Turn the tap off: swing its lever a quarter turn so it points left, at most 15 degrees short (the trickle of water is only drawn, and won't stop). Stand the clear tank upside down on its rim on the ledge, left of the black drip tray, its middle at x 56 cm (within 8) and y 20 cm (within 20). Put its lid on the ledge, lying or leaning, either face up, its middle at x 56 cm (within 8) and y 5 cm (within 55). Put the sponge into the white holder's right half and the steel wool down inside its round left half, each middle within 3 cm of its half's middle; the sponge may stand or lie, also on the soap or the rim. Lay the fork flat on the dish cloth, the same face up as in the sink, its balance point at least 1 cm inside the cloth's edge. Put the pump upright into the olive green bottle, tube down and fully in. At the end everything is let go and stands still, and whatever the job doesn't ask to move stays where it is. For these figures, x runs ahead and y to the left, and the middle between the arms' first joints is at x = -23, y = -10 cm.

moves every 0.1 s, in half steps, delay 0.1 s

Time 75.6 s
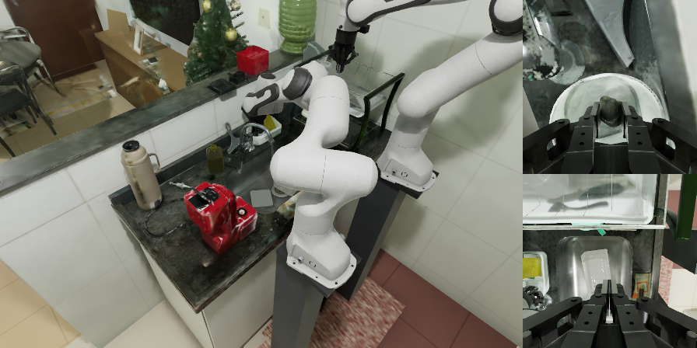C544 R579644544500600500569500428001e661556460 L492741570481598509453483586020e542626468

hold
hold
hold
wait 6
L500496497500502500514
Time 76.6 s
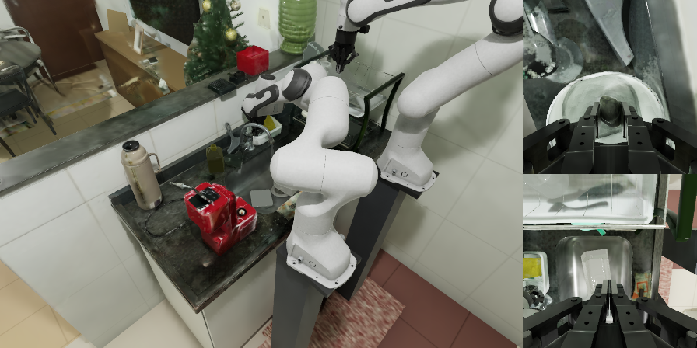C544 R579644544500600500569500428001e661556460 L492742570481598509453483586020e542626468

L500496497500502500512
L500496497500502500512
L502496496499502499505
L509456492
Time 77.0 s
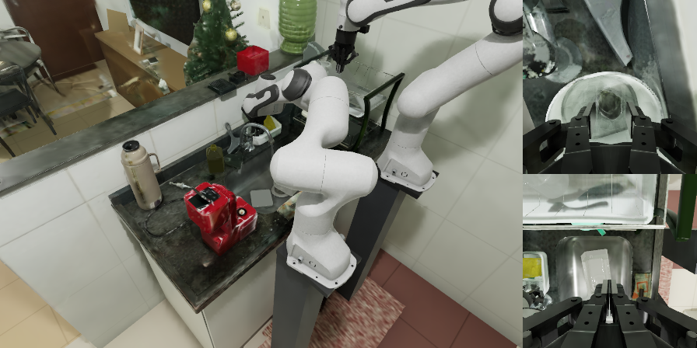C544 R579644544500600500569500428001e661556460 L492742571481598510453483586032e542626468

L516416488
L520368481
L521332472
L514314457
